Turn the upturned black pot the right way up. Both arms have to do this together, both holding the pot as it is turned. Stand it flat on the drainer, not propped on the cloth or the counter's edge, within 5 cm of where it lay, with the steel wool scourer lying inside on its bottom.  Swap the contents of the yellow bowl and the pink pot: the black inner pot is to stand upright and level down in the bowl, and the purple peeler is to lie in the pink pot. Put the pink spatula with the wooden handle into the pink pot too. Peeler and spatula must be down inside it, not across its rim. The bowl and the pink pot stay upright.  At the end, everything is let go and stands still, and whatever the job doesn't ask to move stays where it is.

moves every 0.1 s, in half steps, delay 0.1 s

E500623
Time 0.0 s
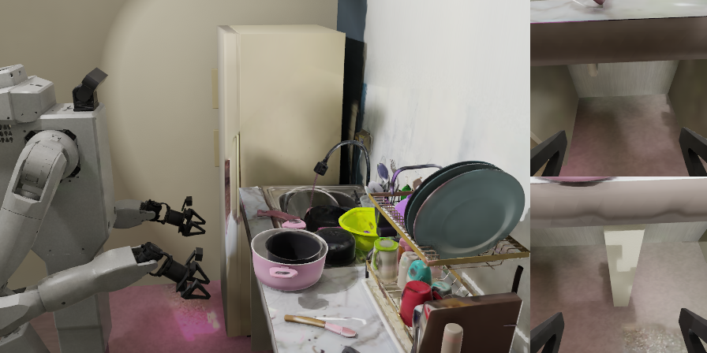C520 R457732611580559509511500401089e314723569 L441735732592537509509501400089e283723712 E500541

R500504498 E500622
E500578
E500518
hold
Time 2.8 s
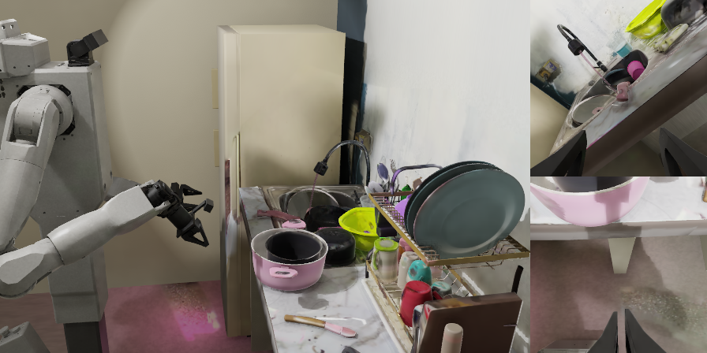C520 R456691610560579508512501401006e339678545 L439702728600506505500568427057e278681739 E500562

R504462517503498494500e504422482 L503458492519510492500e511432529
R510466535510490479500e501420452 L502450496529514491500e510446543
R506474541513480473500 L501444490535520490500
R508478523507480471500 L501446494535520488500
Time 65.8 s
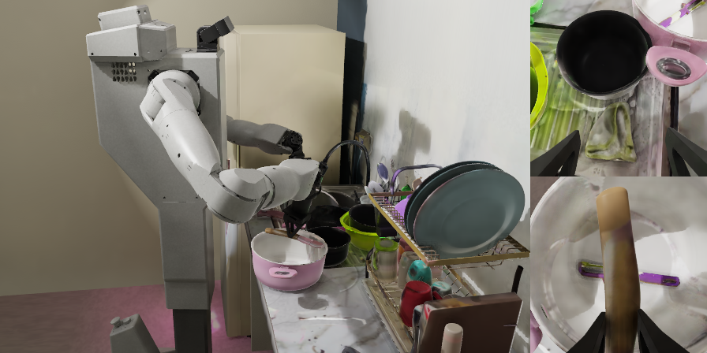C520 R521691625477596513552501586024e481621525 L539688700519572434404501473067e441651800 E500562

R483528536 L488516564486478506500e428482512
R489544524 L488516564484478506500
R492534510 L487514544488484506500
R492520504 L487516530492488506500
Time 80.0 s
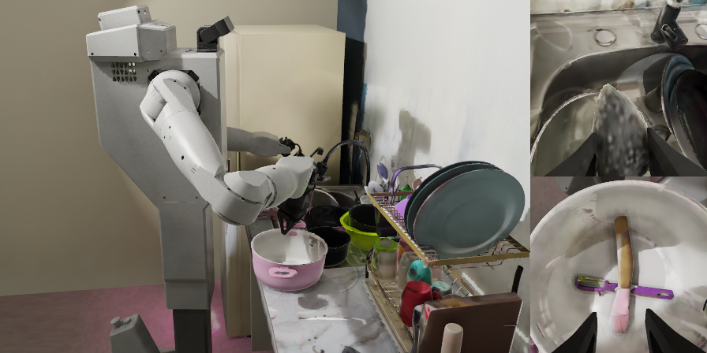C520 R517690630476596512552502586037e483623527 L564711805574567493497493400037e417656794 E500562

L419494476504530500490
L419496470504532500490
L419496464504534500490
L431496468502528500490
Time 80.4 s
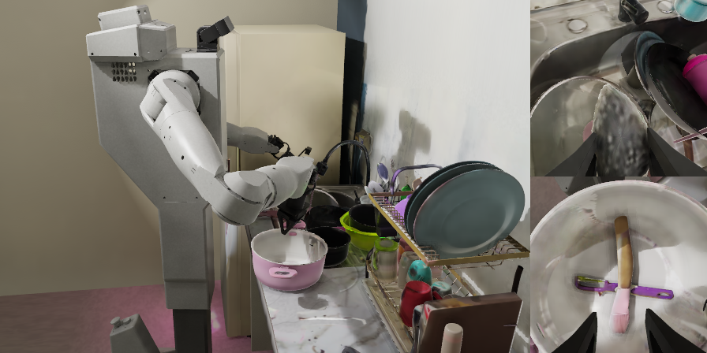C520 R517690630476596512552502586037e483623527 L551709800572566480477495403037e406646800 E500562

L437496460502530500490
L443494449504534500490e464474501
L461494463502524500490e474494491
L477490457500518496490
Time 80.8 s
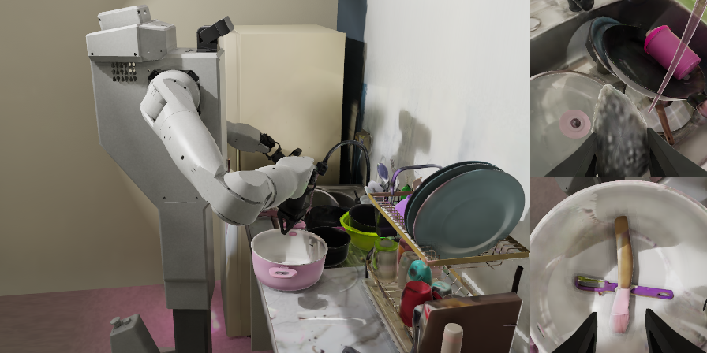C520 R517690630476596512552502586037e483623527 L539708792566567466456498410037e399638803 E500562

L476490441502524496490
L476490435502526498490
L488490434502524498490e500512490
L500490432504524498490e508524484
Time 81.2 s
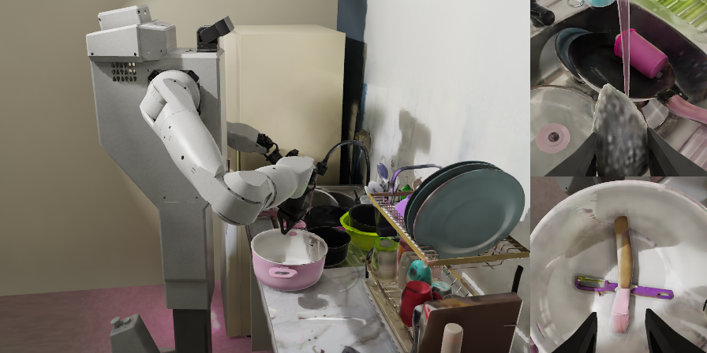C520 R517690630476596512552502586037e483623527 L535706781562566456442500418037e397637802 E500562

L510486424500522496490
L509486448498514496490
L517482456502514496490
L521484443504518496490
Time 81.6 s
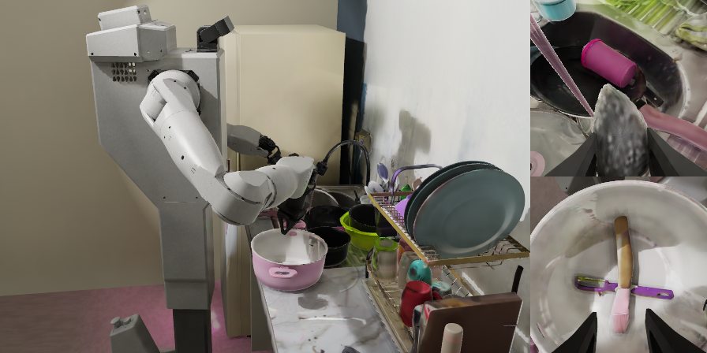C520 R517690630476596512552502586037e483623527 L534706768556565449432501427037e400640801 E500562

L522484425504522496490e538514503
L521480449502514496490e526516495
L523478453500512494490
L521486441502518496490
